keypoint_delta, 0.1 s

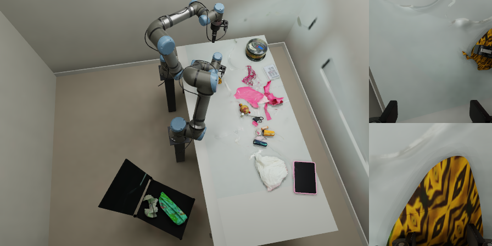R 256 1851 1229, 0 100 0, -32 0 -95, 61. L 240 1568 1430, -1 100 0, -11 0 -99, 88. Camera 1866, 0 92 39, 100 0 0

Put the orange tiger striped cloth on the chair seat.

R500500500487500462513500538 L500500500
